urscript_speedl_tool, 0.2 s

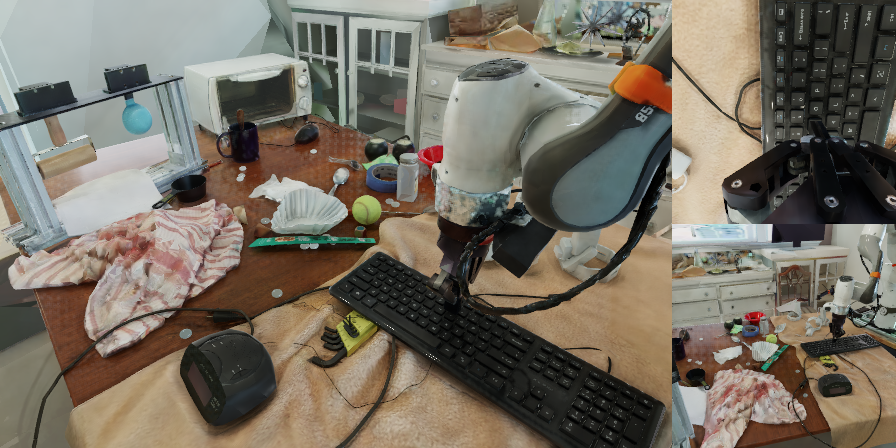R 159 449 498, -1 100 6, -68 4 -73, 0. Camera 509, -2 52 85, 100 3 0

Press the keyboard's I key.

speedl(in_tool([0.000, 0.000, 0.026, 0.00, 0.00, 0.00]), a=5)
rq_move(255)
